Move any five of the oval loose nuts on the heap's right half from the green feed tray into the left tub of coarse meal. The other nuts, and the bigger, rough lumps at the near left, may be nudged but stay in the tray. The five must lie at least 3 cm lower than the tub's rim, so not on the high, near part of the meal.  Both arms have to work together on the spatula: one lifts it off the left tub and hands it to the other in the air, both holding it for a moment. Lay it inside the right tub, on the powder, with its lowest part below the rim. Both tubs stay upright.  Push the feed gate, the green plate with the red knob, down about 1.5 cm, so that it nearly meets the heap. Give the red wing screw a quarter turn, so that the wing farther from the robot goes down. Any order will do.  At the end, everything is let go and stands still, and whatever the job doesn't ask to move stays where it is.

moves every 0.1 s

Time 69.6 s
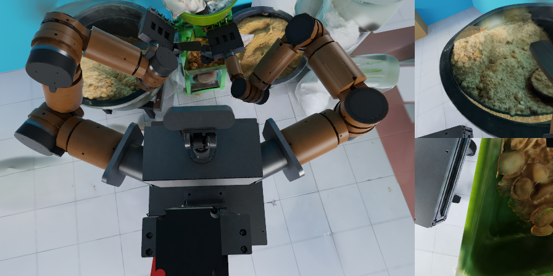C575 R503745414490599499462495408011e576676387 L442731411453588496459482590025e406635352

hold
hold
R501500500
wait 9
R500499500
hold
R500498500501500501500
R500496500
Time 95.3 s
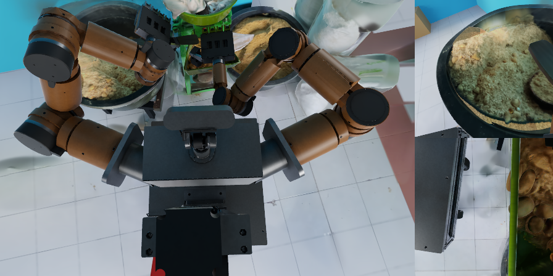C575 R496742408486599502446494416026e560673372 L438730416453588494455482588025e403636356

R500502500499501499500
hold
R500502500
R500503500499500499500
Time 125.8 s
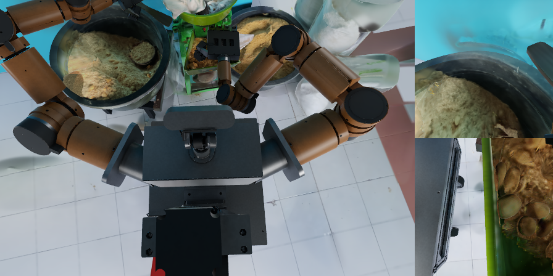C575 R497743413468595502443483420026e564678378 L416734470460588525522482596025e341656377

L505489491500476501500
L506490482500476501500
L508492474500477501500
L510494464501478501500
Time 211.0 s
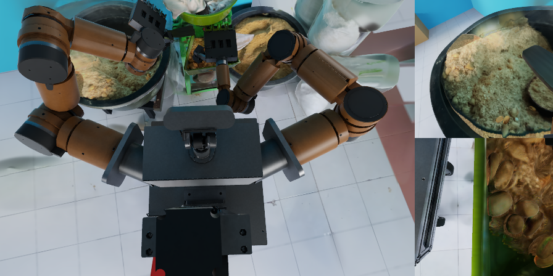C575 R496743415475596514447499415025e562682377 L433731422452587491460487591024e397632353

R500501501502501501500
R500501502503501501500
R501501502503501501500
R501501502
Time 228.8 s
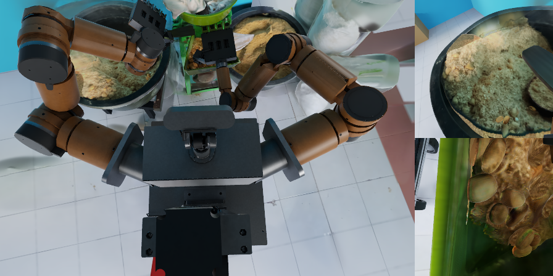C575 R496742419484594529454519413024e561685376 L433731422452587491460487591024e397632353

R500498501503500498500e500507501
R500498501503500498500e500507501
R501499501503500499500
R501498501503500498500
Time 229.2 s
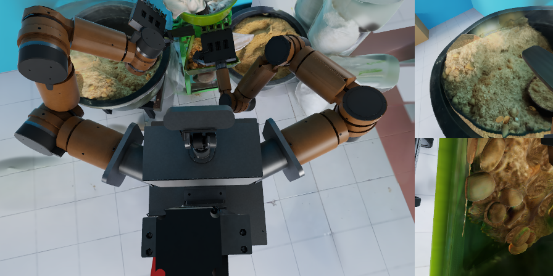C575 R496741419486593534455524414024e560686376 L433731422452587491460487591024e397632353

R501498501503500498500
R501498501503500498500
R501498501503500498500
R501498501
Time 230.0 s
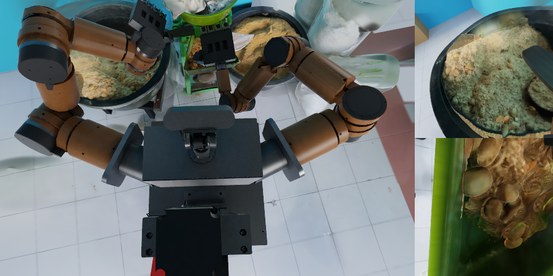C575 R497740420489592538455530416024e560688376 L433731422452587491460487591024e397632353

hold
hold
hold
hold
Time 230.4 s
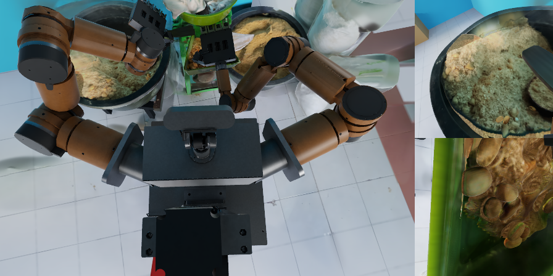C575 R497740420489592538456530415024e560688376 L433731422452587491460487591024e397632353

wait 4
R500501500498500501500
R499502499497500502500
R499501499497500502500
R500501499497500502500
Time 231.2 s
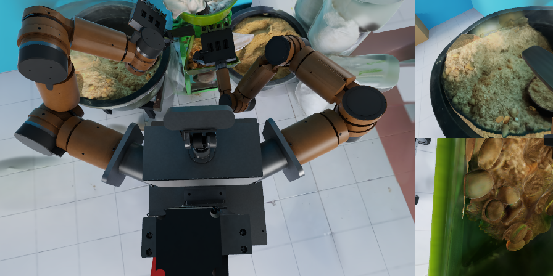C575 R497740420487593535455525414024e561687377 L433731422452587491460487591024e397632353

R500501499497501501500
R499502499497501501500
R499502499497500502500
R499503498497500502500
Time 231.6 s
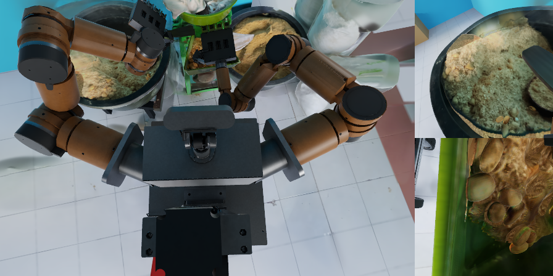C575 R497741419486594531454522414024e561687377 L433731422452587491460487591024e397632353

R499502499497500502500
R500501499
R500502499498500501500
R499502499497500502500e504504504
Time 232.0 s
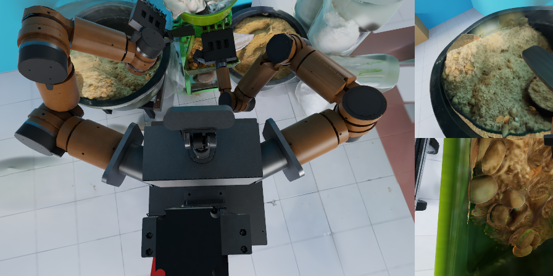C575 R496742419484595528453517413024e562687378 L433731422452587491460487591024e397632353

R499502499497500502500e504504505
R500503499
R500502499498500501500
R499502499
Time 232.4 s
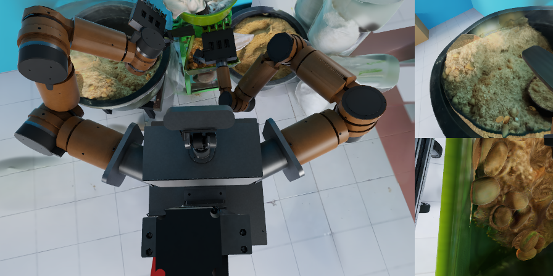C575 R496742418482595525453515413024e563688379 L433731422452587491460487591024e397632353

R499502500498500501500
R500502500
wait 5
R500500501
R501499502502500500500
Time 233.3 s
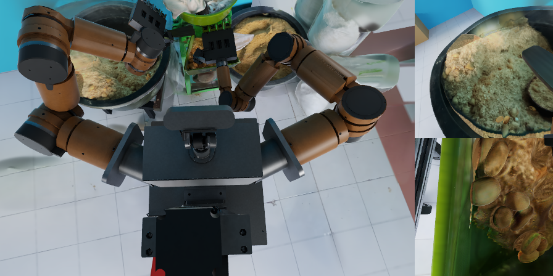C575 R496743419481595524453513413024e563688379 L433731422452587491460487591024e397632353

R501498502503500499500
R501499501502500498500
R501498501502500498500
R500497501503500498500
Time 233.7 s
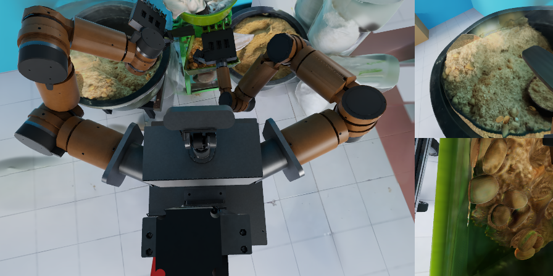C575 R496743419483595527453516413024e563688379 L433731422452587491460487591024e397632353

R500498501503500498500
R501498501503500498500
R501498501503500499500
R501498501503500498500
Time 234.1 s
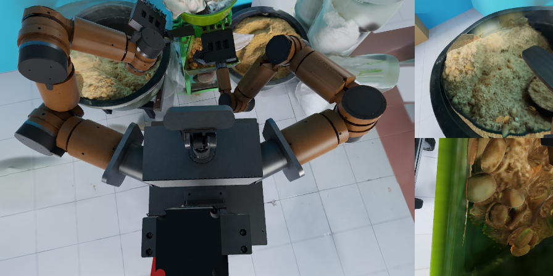C575 R496741419485594532454522414024e562689378 L433731422452587491460487591024e397632353

R501498501503500498500
R500500500500500500500
R500500500500500500500
hold
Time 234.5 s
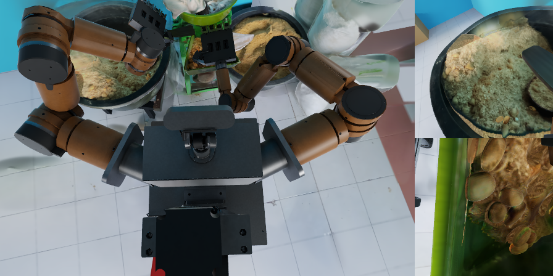C575 R496741419486593533454524414024e561689377 L433731422452587491460487591024e397632353

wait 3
R500499500
R500498500501500499500
R500498501
R500498501502500500500
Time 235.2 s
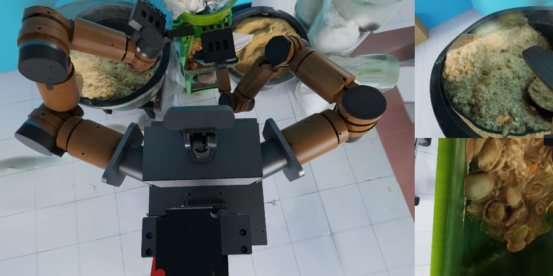C575 R497740420487593535454526415024e561689377 L433731422452587491460487591024e397632353

R501498501
R501499501501500499500
R500499501
R500498501502500499500
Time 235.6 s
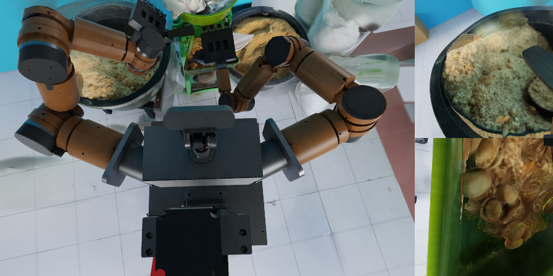C575 R497740420488592537454528416024e561689377 L433731422452587491460487591024e397632353

hold
R500500501
R501501502
hold
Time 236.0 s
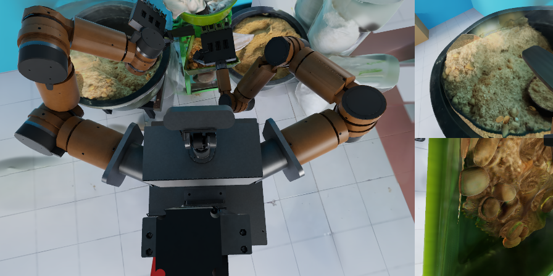C575 R497739421488592538455529416024e561689377 L433731422452587491460487591024e397632353

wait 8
R499500499
R499501498499499501500
R499501498
R499500499499499501500
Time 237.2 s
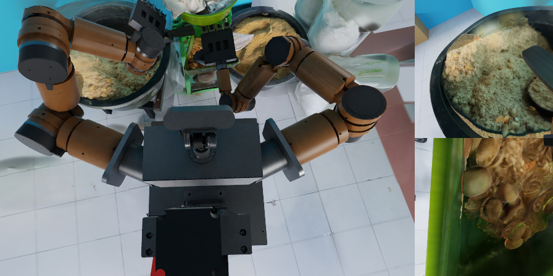C575 R497740420487592537455528415024e561689377 L433731422452587491460487591024e397632353

R498500499
hold
R500501499499499501500
R499501498498498502500
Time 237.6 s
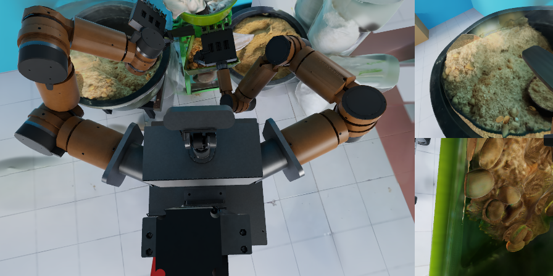C575 R496740419485592536456526414024e561689377 L433731422452587491460487591024e397632353

R499501499
R499501499498499501500
R498501499497499502500
R499501499498499502500e505503505
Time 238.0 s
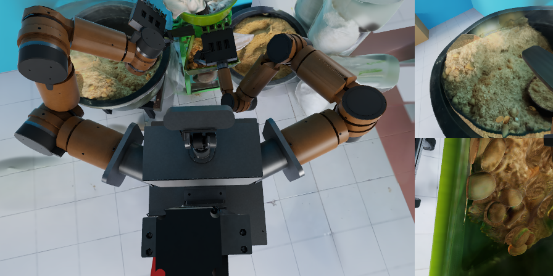C575 R496740419483593532457522413024e563688379 L433731422452587491460487591024e397632353

Re505504505
R500502500498499501509
R499502499497498502509
R499502499497499502500
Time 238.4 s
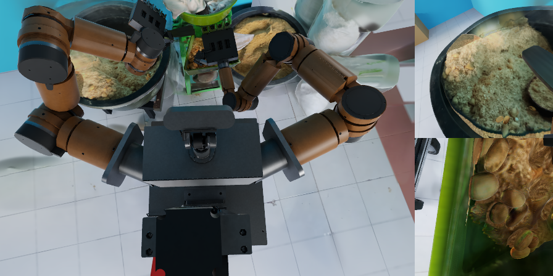C575 R495741418479594528458518411033e565689381 L433731422452587491460487591024e397632353

R499502500497499502500
R499502500497499502500
hold
R500501499498499502500
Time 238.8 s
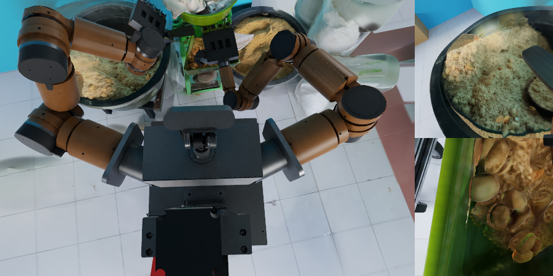C575 R495742418477594524459513410032e566688382 L433731422452587491460487591024e397632353

R500502499496498502500
R500502501496499502500
R500501501
R500502500498500501500
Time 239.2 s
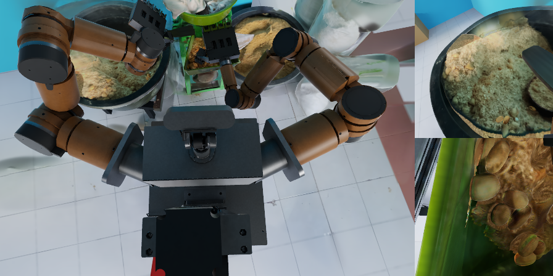C575 R495743418474594520460508409032e568688383 L433731422452587491460487591024e397632353

R500502500497499502500
hold
hold
hold
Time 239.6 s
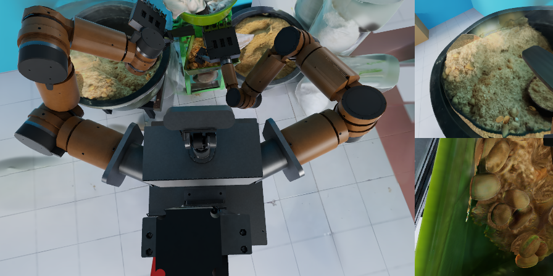C575 R495743418472594518461505408032e569688384 L433731422452587491460487591024e397632353

hold
R500501500
R500501500499500500500
R500501500
R500502501499500500500
R500502501498500501500
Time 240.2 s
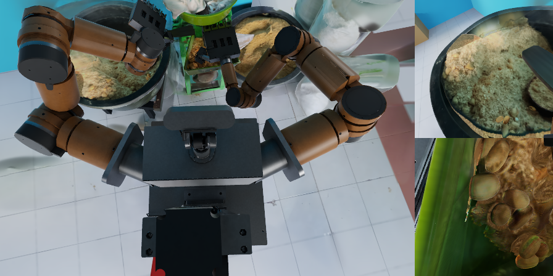C575 R495743418472595516461504408032e570687385 L433731422452587491460487591024e397632353

hold
R500501500499500500490
R500502500498500500490
hold
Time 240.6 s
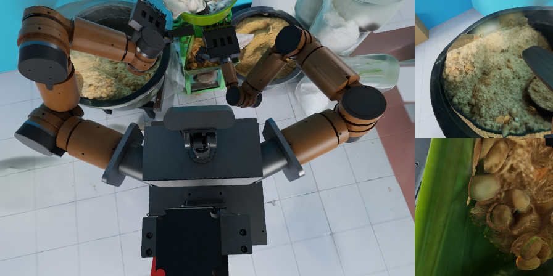C575 R495744418472595514461502408021e570687385 L433731422452587491460487591024e397632353

R500501501
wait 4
R500500500
R501499500502501499500
R501498500503501499500
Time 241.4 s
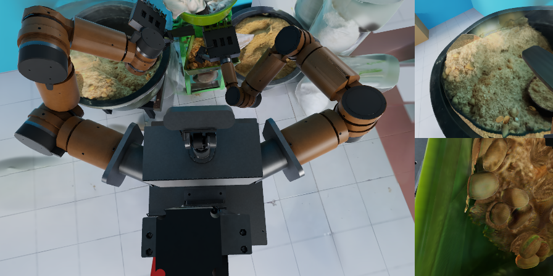C575 R495744419472595515460503408022e570688385 L433731422452587491460487591024e397632353

R500498500503500500500
R501498500503500499500
hold
R500499500502500500500
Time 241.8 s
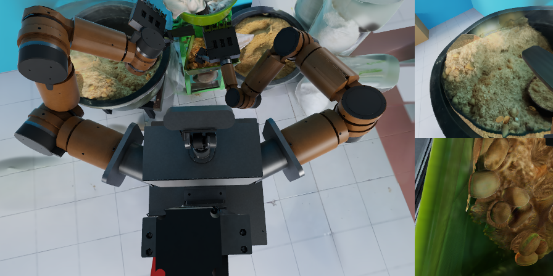C575 R496743418473594519460507409022e569688384 L433731422452587491460487591024e397632353

R501498501
R501499500502500500500
R502499500503500500500
R502499500
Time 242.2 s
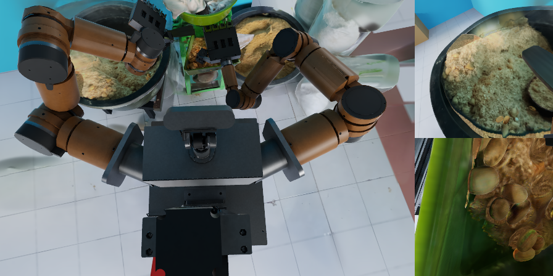C575 R496742419473594522460510409022e568689384 L433731422452587491460487591024e397632353

R501499501502500499500
R501499501
R501499500502500500500
R501499501502500500510
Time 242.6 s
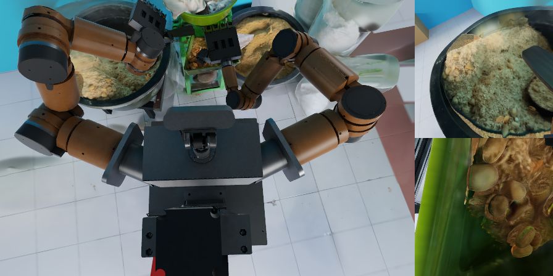C575 R497742419474593525459513410026e568689383 L433731422452587491460487591024e397632353

R501499501501500500510
R502499500
R502499500501500500500
R502499501502500500500
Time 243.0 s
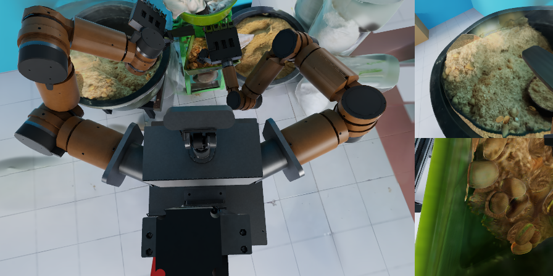C575 R498741419474593527459515410032e568689383 L433731422452587491460487591024e397632353

R502499501
R502499501501500500500
hold
R501500500501499501500
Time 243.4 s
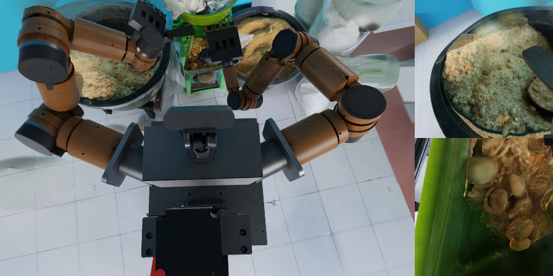C575 R498741420474592529460516410032e568689383 L433731422452587491460487591024e397632353

R502499500
R502500501
R502500501501500500500
R502499501
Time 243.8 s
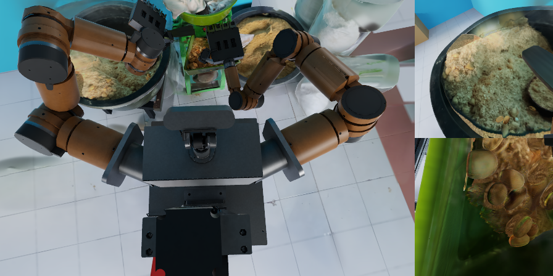C575 R499741420473592530460517410032e569689384 L433731422452587491460487591024e397632353

R502499501
R502499501501500500500
R502500501501498501500
R502500500500496501500
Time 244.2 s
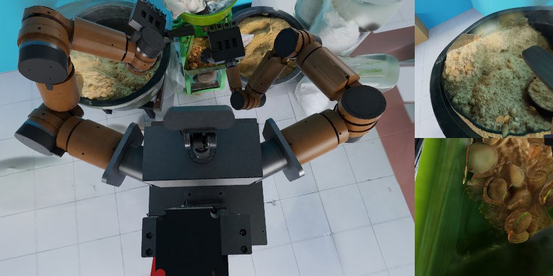C575 R500741420472591530461518410032e570689384 L433731422452587491460487591024e397632353

R503500501500496500500
R502500502501495500500
R502499502501495500500
R503499501
